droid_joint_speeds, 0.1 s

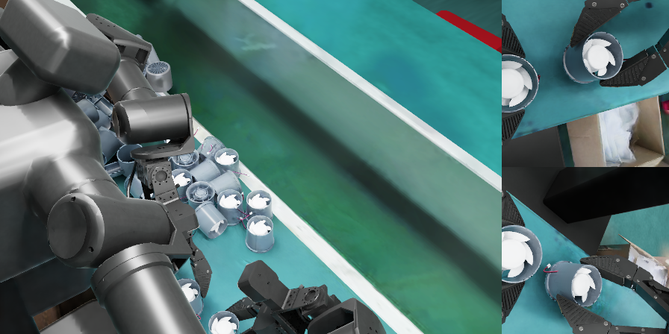R joints 39 -76 -2 -116 -13 -22 70, 163 -222 73, -36 61 -71, 86 51 0, 54. L joints -61 24 -88 -130 68 70 9, 152 -123 69, -9 -49 -87, -98 19 0, 54. Camera -176 -736 1137, 42 54 -72, 79 -61 0

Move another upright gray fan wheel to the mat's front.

[-0.56, 0.25, 0.55, 0.27, 0.19, -0.14, 0.20, 0.63, 0.03, 0.02, -0.15, 0.08, -0.22, -0.15, -0.10, 0.63]
